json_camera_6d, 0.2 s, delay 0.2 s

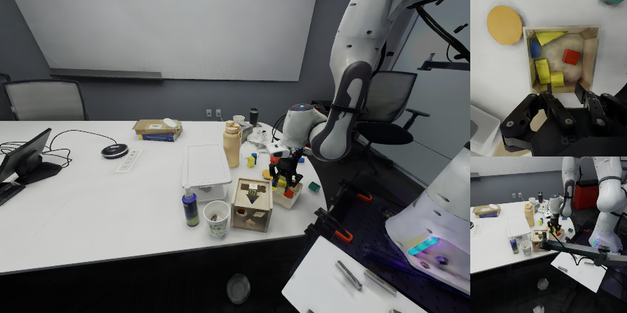R 198 128 737, -4 83 56, 76 39 -52, 49. Camera 598, 4 -83 -56
{"arm": {"position": [0.198, 0.128, 0.737], "rotation": [0.651, -0.403, 0.643, 0.758, 0.392, -0.522], "gripper": 0.049}}

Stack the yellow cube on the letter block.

{"arm": {"position": [0.200, 0.125, 0.733], "rotation": [0.649, -0.404, 0.645, 0.760, 0.390, -0.520], "gripper": 0.049}}
